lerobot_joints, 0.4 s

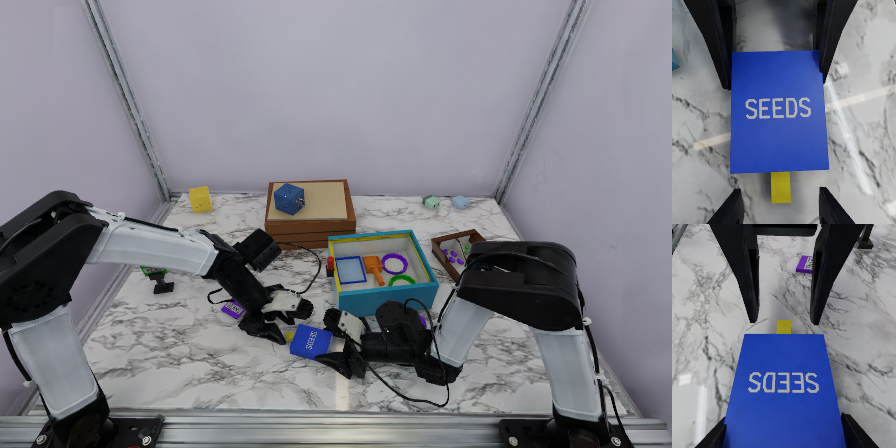R joints 63 121 34 65 -12 -4, 177 14 18, 24 89 -38, 97 -26 0, 60. L joints -42 103 57 -29 30 60, 200 101 35, -17 -52 -84, -96 28 1, 46. Camera -180 1 658, 76 -1 -64, 0 -100 1
{"right_j1.pos": 62.8, "right_j2.pos": 121.5, "right_j3.pos": 33.7, "right_j4.pos": 65.1, "right_j5.pos": -11.7, "right_j6.pos": -4.1, "right_grip.pos": 63, "left_j1.pos": -42.2, "left_j2.pos": 102.5, "left_j3.pos": 56.5, "left_j4.pos": -28.9, "left_j5.pos": 30.3, "left_j6.pos": 59.6, "left_grip.pos": 49}

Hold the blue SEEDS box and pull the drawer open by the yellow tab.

{"right_j1.pos": 62.7, "right_j2.pos": 121.2, "right_j3.pos": 33.5, "right_j4.pos": 63.9, "right_j5.pos": -12.2, "right_j6.pos": -4.3, "right_grip.pos": 50, "left_j1.pos": -43.7, "left_j2.pos": 104.6, "left_j3.pos": 54.8, "left_j4.pos": -23.2, "left_j5.pos": 29.1, "left_j6.pos": 56.9, "left_grip.pos": 48}
